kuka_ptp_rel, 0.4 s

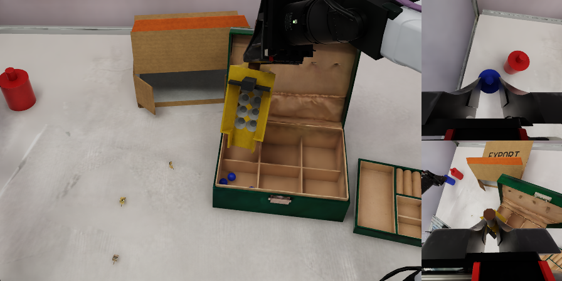R joints 29 82 76 -27 -8 17, 346 -72 253, 65 52 -55, 41 -85 -32, 18. L joints 25 100 49 24 17 8, 429 476 85, 89 13 -44, 15 -99 1, 39. Camera -246 -5 699, 67 0 -74, 1 -100 1

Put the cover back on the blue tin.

R: GRIP(4.8)
L: PTP_REL {A1 -0.01, A2 -1.05, A3 0.66, A4 0.57, A5 0.03, A6 0.01}
L: GRIP(39.7)
